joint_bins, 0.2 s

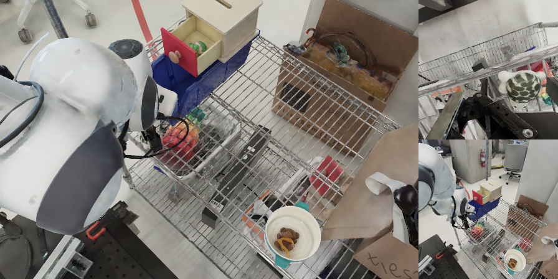R joints 3 45 21 -112 -33 149 62, 526 261 17, -2 -2 -100, 24 97 -2, 77. Camera 285 -218 925, 34 35 -87, 71 -70 0

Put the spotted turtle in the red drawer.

128 128 128 128 128 128 128 211
